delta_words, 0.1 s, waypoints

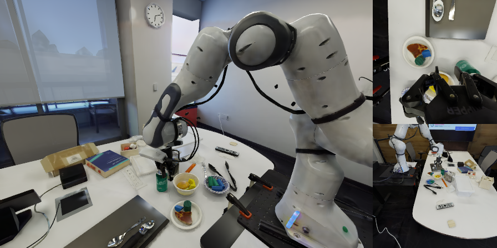R -72 499 609, 10 99 -8, -82 13 56, 45. Camera 657, 1 34 94, 100 -4 0

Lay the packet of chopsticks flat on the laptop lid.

R right 21 up 17 away 10 ccw 1 tipleft 3
